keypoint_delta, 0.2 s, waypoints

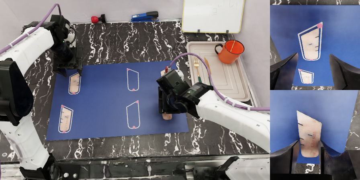R 123 659 246, -8 91 42, 100 6 5, 38. L -276 642 404, -1 99 17, 100 -1 7, 60. Camera 702, -1 90 44, 100 1 0

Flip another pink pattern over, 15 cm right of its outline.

R506516495519511486509503486 L497501500499501495500501494
